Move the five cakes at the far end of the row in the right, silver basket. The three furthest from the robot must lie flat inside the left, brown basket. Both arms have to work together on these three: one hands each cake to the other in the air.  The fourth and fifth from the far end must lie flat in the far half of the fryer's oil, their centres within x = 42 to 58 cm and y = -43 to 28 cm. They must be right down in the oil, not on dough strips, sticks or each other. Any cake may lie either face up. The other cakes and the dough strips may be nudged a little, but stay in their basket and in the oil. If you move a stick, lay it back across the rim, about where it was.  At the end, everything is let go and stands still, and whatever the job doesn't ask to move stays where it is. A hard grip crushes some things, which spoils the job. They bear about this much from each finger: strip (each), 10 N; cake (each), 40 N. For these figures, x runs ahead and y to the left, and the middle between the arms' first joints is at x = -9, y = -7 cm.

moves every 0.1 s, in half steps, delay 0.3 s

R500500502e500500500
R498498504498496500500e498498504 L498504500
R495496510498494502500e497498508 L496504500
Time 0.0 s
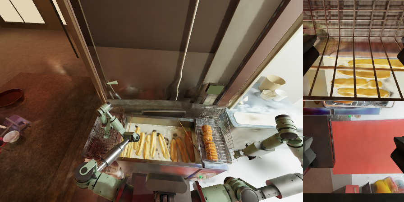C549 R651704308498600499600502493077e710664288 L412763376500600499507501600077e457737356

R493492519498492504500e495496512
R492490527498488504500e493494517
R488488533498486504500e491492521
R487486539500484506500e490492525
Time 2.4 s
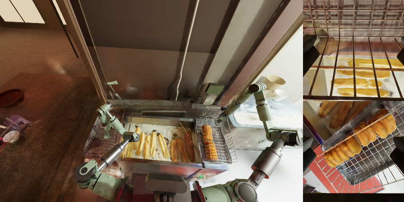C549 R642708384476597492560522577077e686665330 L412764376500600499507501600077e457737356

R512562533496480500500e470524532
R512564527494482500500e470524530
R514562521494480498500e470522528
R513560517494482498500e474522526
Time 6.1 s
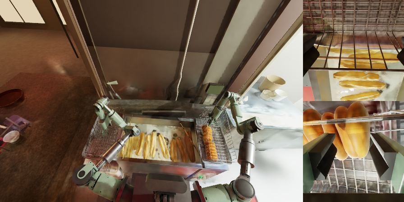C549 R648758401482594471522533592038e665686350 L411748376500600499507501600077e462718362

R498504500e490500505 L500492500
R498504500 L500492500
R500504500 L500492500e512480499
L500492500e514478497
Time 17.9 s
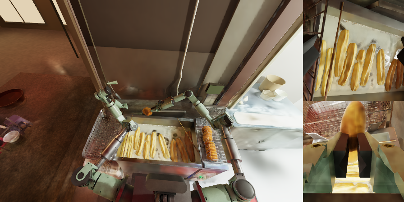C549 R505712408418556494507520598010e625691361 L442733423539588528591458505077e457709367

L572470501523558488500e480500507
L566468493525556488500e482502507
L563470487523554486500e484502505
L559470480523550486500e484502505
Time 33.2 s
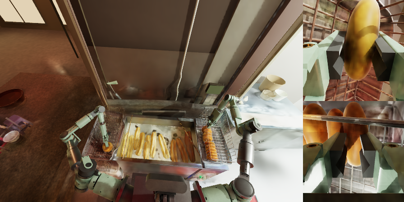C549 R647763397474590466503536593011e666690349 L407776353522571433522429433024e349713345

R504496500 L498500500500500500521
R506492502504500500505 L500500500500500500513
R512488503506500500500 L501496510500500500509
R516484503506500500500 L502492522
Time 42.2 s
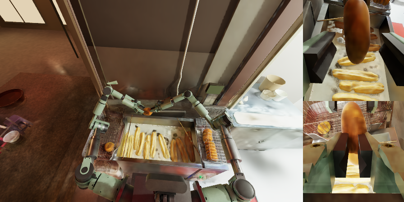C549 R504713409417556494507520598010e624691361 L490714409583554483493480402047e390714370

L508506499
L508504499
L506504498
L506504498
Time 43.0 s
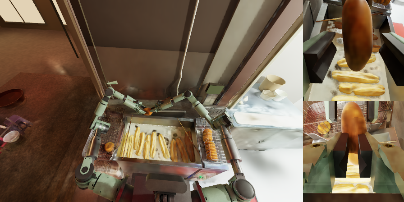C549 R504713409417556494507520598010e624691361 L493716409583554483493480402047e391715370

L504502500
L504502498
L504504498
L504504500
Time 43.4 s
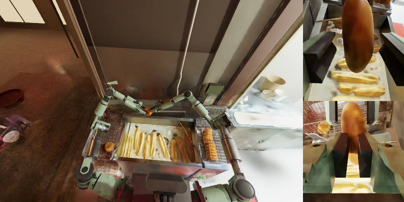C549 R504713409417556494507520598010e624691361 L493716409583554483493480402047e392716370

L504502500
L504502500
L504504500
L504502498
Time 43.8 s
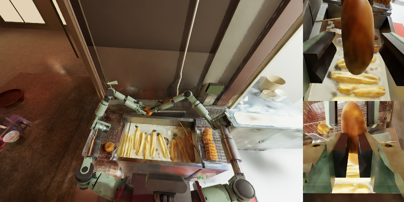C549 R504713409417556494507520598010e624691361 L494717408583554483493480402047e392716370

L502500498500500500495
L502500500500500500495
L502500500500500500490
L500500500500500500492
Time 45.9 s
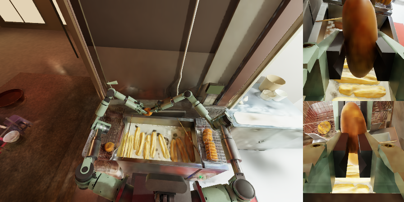C549 R504713408417556494507521598010e624691361 L495718408582554483493480402024e392717370

R514486501500500500522 L500500500500500500505
R518484501500500500514
R518486501
R516486503
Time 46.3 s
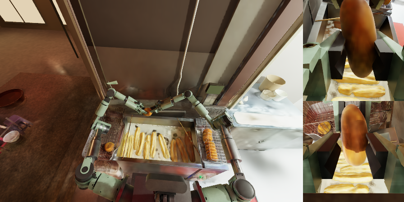C549 R505712409417556494507520598034e624691361 L495718408582554483493479402022e392717370

R516486503
R510492499
hold
hold
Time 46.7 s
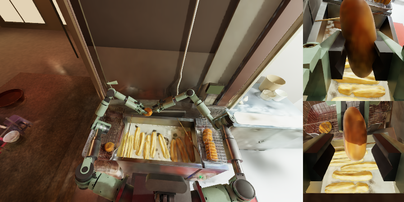C549 R508709409417556494507520598042e626689360 L495718408582554483493479402022e392717370

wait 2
L489506509504498502500e490502497
L454526535518492505500e459508485
L406548563535482511500e417514468
L361564578545478519500e384516448
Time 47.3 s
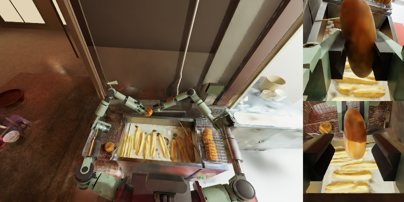C549 R509708409417556494507520598042e627689360 L495718409582554483493480402022e389717368

L329570581556480528500e364508430
L305566569563482537500e353496411
L299552545566488545500e354482394
L307536520564498553500e365462386
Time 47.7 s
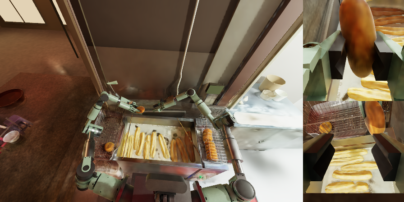C549 R509708409417556494507520598042e627689360 L467730424574565515506515401022e369718358

L331522492556506556500e385448388
L366508476550512554500e406440395
L403500467540516547500e429438411
L438498469525516536500e453446433
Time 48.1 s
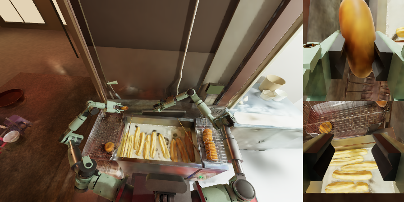C549 R509708409417556494507520598042e627689360 L432737430551572547496557418022e344713340

L464502479514510523500e475466464
L485500493505502508500e491488485
L496500498
hold
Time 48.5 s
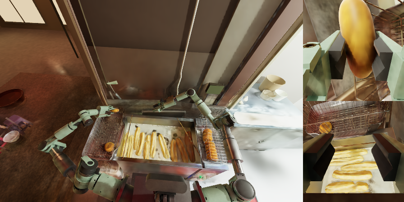C549 R509708409417556494507520598042e627689360 L413737423534571562466571437022e330702323

hold
hold
R519510507502500496500e508498499
R570538525505500488500e532500498
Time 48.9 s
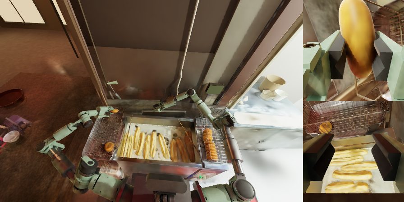C549 R509708409417556494507520598042e629689360 L413738423534571562466570438022e329701322

R640572544509498479500e564502493
R704596547508496471500e589500485
R759610537503496466500e609500476
R798610514499494462500e620500465
R817600479493492462500e623496455
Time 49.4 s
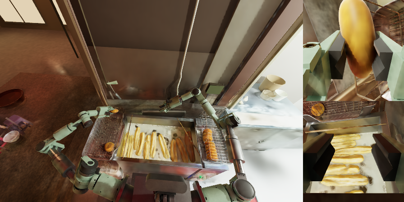C549 R537722416427568496507514599042e640689358 L413738423534571562466570438022e329701322

R817582445488492467500e622494445
R797560416482492473500e614492439
R759538399481494481500e598488439
R711520396481496487500e582490442
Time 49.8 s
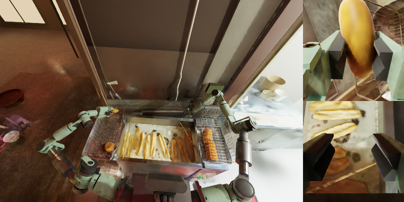C549 R603744412448585488503515599042e664688349 L413738423534571562466570438022e329701322

R652506413483498491500e555492456
R584500448490498495500e530494474
R531498482e509496491
R504500498
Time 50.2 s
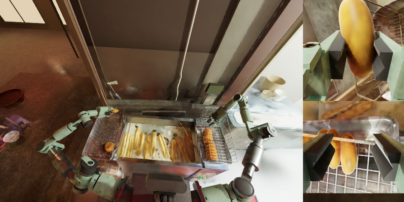C549 R649749391459587474501529596042e681686339 L413738423534571562466570438022e329701322

hold
hold
hold
R498510500498500500495 L500512500
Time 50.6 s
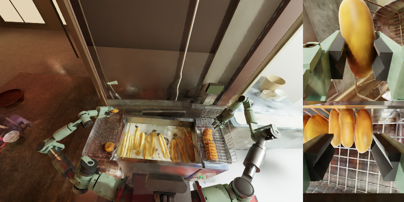C549 R653749389460587473501530595042e683686337 L413738423534571562466570438022e329701321

R496520502496500500495 L500524500
R494522502496500500494 L500528500
R494522502494500500500 L500530500
R494522502 L500530500
R492522503496498500500 L500528498
R496522502494498500500 L500528498
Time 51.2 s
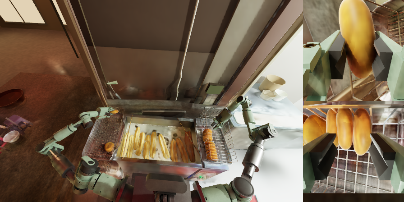C549 R652754390459586470501533594036e681688339 L412743424534571562466570438022e329702320

R494522502494500498500 L500530500
R494520502496500498500 L500528500
R494522502496498500500 L500528500
R494522502494498500500 L500530500
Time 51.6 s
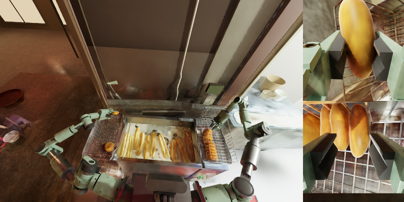C549 R651759390460585466501537593036e676690343 L412749423534571562466570438022e329704319

R492522503 L500528498
R492518499 L498528498
R494510496 L500528500
R496512494e504508498 L500530500e502522496
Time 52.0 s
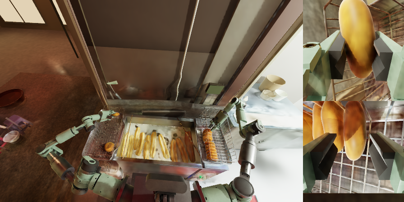C549 R650763390460584463500540592036e672692346 L413754423534571562466570438022e329706318

R496512494 L500528500
R496506496498500500495 L500530498
R500502500498500500495 L500528498
R500502500500500500490 L500530500
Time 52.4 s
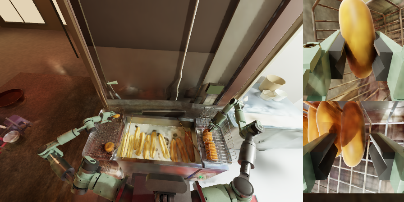C549 R648766389460584463499540592036e672693346 L413760423534571562466570438022e329709317

R498502500500500500492 L500528500
R498502500500500500490 L500528498
R500500500500500500493 L500528498
R500500498500500500490 L500528500
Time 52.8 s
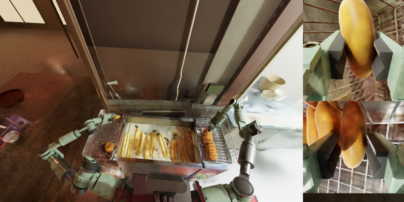C549 R649766389460583462499541591023e672694346 L413766423534571562466570438022e329712316

R500500500500500500491 L500528500
R500500500500500500491 L500528500
R498500500500500500495 L500526500
R500500500500500500495 L500520500
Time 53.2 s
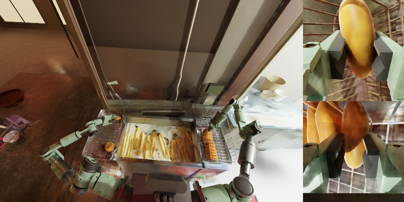C549 R648766389460583462499541591018e672694345 L413771423534571562466570438022e329714316

R500500500500500500495 L500518500
R502496500502500500505 L500510500
R504492502504500500500 L500506498
R512486503506500502500 L500502500500500500516
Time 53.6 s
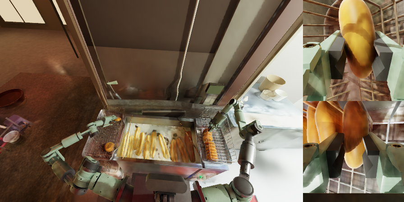C549 R648766389460583462500541591018e673693345 L413776423534571562466570438022e330717315

R516482503506500502500 L500500500500500500516
R520482503506502500500 L500500496500500500523
R518482505508500499500 L500498494500500500514
R518480505508500501500 L499496484500500500508
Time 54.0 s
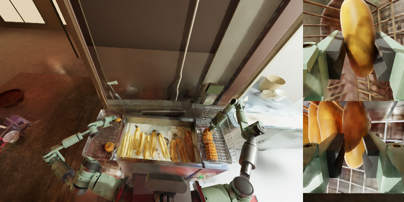C549 R651764389460585465500538593018e676692343 L413777423534571562466570438034e330718315

R516480505508502501500 L498492476
R510476501506500500500 L499488482
R504472500 L499482488
R502472500502500500500 L497480490
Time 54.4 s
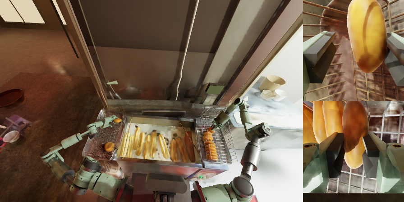C549 R654760390459587471500532595018e680690340 L412776420534571562466570437047e329716313

R502474500 L497480490
R502474498502502498500 L500478494e498496496
R502472498 L500474498e500496500
R502472500 L500472500
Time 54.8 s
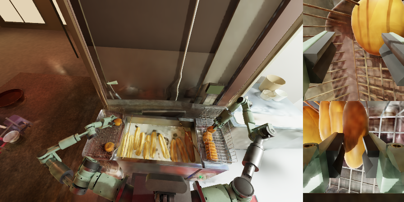C549 R655754390460587472499530595018e682687338 L412772418534571562466571438047e328713312

R500474500502500500500 L500474500
R502474500 L500472500
R502472500504500500500 L500472500
R502472500 L500472502
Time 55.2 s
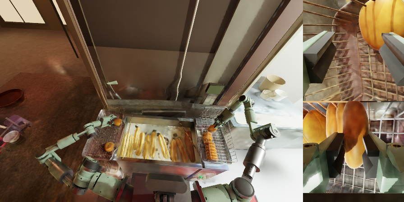C549 R655749390461588473501529596018e683684337 L412767418534571562466570437047e327711312

R502472498 L500472502
R502472498502500498500 L502472500
R502472500 L502472500
R502472500 L500472500
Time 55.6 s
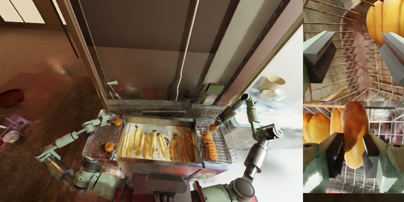C549 R656743390461589475501527596018e684681336 L412761418534571562466570437047e327708313

R500474500502502500500 L500472500
R500474500 L500478500
R502472500502500500500 L500482500
R502472500502500498500 L500482500
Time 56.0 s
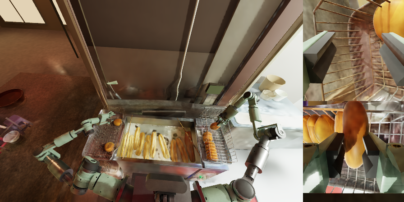C549 R656737390461589476501526596018e684679336 L412756418534571562467570437047e327706314

R502472498 L500482500
R500484500 L500490502
hold
hold
